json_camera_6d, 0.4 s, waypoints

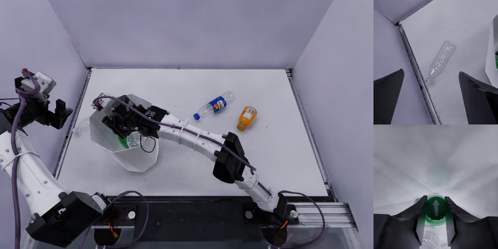R -263 14 782, -75 2 66, 41 -77 48, 28. L -405 -67 647, 27 -54 80, 86 51 5, 84. Camera 854, 0 -51 -86
{"right": {"position": [-0.263, 0.014, 0.782], "rotation": [-0.523, -0.633, -0.571, 0.408, -0.774, 0.484], "gripper": 0.028}, "left": {"position": [-0.405, -0.067, 0.647], "rotation": [0.432, -0.671, -0.602, 0.861, 0.506, 0.054], "gripper": 0.084}}

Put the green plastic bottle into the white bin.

{"right": {"position": [-0.263, 0.014, 0.782], "rotation": [-0.523, -0.633, -0.571, 0.408, -0.774, 0.484], "gripper": 0.046}, "left": {"position": [-0.405, -0.067, 0.647], "rotation": [0.432, -0.671, -0.602, 0.861, 0.506, 0.054], "gripper": 0.084}}
